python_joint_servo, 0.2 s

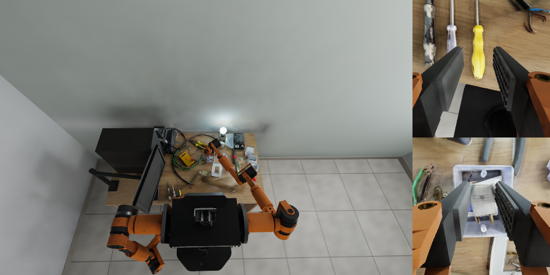R joints 155 -105 -130 -31 16 81 36, 600 -59 70, 29 -8 -95, -6 -100 7, 25. L joints 102 101 -36 -113 39 99 -53, 250 184 97, 41 9 -91, 22 -98 1, 30. Camera -101 5 1530, 52 -2 -86, -2 -100 1
right.servo_j([2.699, -1.840, -2.261, -0.547, 0.274, 1.414, 0.635])
right.gripper.move(0.025)
left.servo_j([1.777, 1.767, -0.630, -1.969, 0.675, 1.730, -0.917])
left.gripper.move(0.030)

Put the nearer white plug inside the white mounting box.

right.servo_j([2.703, -1.844, -2.257, -0.535, 0.275, 1.411, 0.627])
right.gripper.move(0.005)
left.servo_j([1.783, 1.760, -0.629, -1.964, 0.677, 1.719, -0.925])
left.gripper.move(0.032)
